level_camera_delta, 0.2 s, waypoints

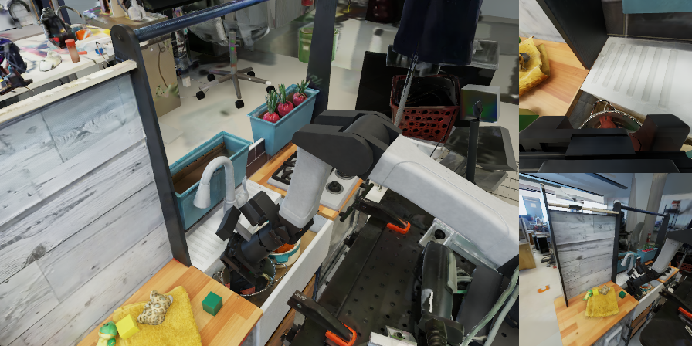R -51 727 513, -69 72 -3, 17 20 96, 47. Camera 777, 0 61 79, 100 0 0

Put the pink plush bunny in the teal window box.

R500500500500500500498
